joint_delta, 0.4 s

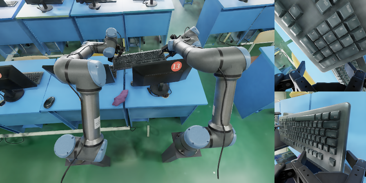R joints -89 -131 -79 -62 134 -9, 707 -289 194, -4 69 -72, 13 -71 -69, 88. L joints -99 -131 -76 -53 97 109, 747 131 167, 19 10 -98, -87 48 -12, 88. Camera -163 -34 1091, 51 -2 -86, -6 -100 -2

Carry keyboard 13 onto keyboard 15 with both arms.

R611525466616441658499 L604542441536432614499
